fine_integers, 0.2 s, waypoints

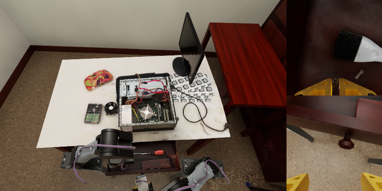R -94 -4 -5, 52 22 -82, 35 -94 -3, 53. L 40 159 -33, 14 10 -99, 38 -92 -4, 3. Camera -110 -12 1003, 52 3 -85, 5 -100 0
-9411,-394,-523,-28392,-4981,-8767,5266,3984,15870,-3284,-30028,-5931,-2358,309

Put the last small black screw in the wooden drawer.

-8470,-1413,-263,-28347,-4631,-10016,5336,4043,15736,-3959,-30337,-5781,-2588,0
